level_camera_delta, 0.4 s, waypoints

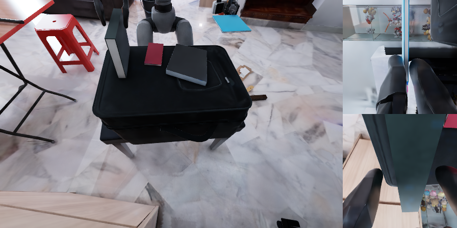R -182 227 480, -3 93 -36, 100 6 8, 57. L 263 277 652, -17 -5 -98, 0 100 -5, 5. Camera 1089, 1 86 51, 100 -1 0

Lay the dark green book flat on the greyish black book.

R501503501501500500461 L500500500500500500495
